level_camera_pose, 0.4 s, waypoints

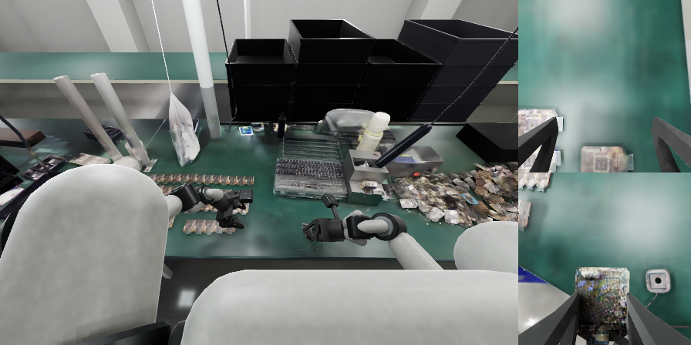R 169 609 314, -58 74 34, 81 54 23, 35. L -63 616 373, 56 83 -2, -3 0 -100, 75. Base. Camera 694, 0 72 69, 100 0 0
R542652328442574534581554523035 L484654343556583498497500400075 B500500500

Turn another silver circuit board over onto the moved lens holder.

R549657321475590536593512533025 L475659343515599500495501400076
